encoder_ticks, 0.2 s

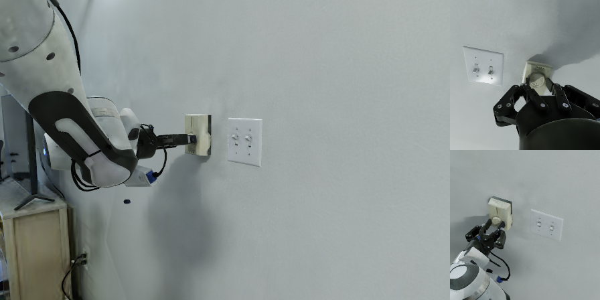R joints -3 27 39 -99 -135 127 117, 767 334 478, 100 -5 0, 5 98 -17, 49. Camera 239 -324 563, 71 69 -13, 70 -72 1
2019,2355,2493,921,515,3490,3383,49

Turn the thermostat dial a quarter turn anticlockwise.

2019,2356,2494,920,515,3489,3385,44
